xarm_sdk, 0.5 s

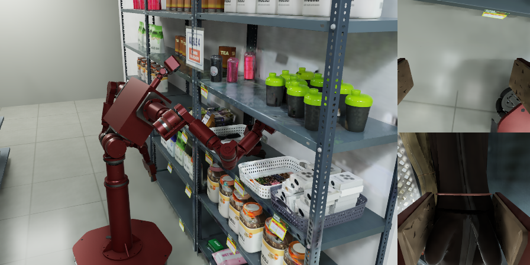R 611 -440 63, 13 52 -84, -24 -81 -54, 41. L 383 405 -417, 23 0 -97, 1 -100 0, 74. Base. Head -30 56. Camera -483 -1849 814, 46 82 -34, 87 -49 0
right.set_servo_cartesian([611.5, -440.4, 63.4, -147.4, 1.0, -16.0])
right.set_gripper_position(466)
left.set_servo_cartesian([383.1, 404.7, -416.6, 179.9, -13.1, 0.8])
left.set_gripper_position(850)
base.move(0.0, 0.0, 0.0)
head.move(-30.0, 56.0)

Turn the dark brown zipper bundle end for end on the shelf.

right.set_servo_cartesian([632.7, -444.6, 127.3, -127.8, 1.7, -15.9])
right.set_gripper_position(0)
left.set_servo_cartesian([382.9, 404.7, -416.6, 179.9, -13.1, 0.8])
head.move(-30.1, 56.1)
